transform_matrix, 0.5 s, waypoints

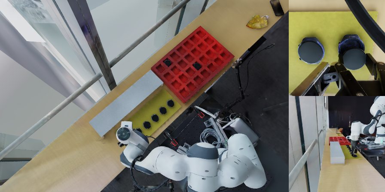R 492 353 34, -1 -1 -100, -1 100 -1, 43. Camera 341 362 1466, 20 -19 -96, -67 -74 1
matrix: -1.000 -0.011 -0.005 0.492 -0.011 1.000 -0.006 0.353 0.005 -0.006 -1.000 0.034; gripper: 0.043

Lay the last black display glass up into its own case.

matrix: -1.000 -0.001 0.002 0.476 -0.001 1.000 -0.003 0.349 -0.002 -0.003 -1.000 0.039; gripper: 0.003
